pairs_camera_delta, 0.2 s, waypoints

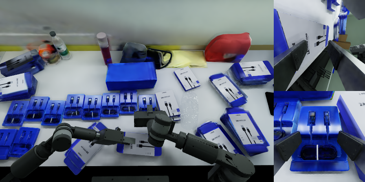R 62 104 823, -2 -24 97, 100 -2 2, 74. L -33 243 714, 84 30 45, 53 -36 -77, 41. Camera 800, 0 -47 -89

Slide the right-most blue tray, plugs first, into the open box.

R: position x=+1 y=+6 z=-4 rotation rx=+0.0 ry=+0.0 rz=+0.0 grip=+7 | L: position x=+0 y=+0 z=+0 rotation rx=-0.1 ry=+0.0 rz=+0.0 grip=-1
